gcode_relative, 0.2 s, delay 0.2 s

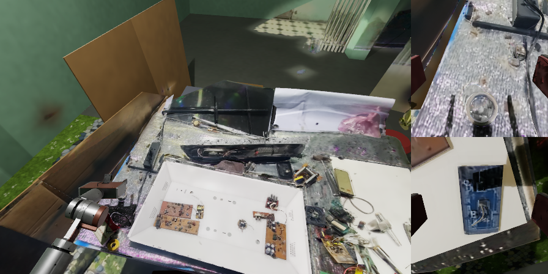R 74 -950 75, -1 0 -100, -62 -79 0, 84. L 557 412 114, 74 0 -68, -1 -100 -1, 84. Base. Camera 62 -2 922, 70 -1 -72, -1 -100 0

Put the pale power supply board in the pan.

T1 G91 G1 X0.3 Y0.1 Z0.2 A0.1 B0.0 C0.1 S83.3
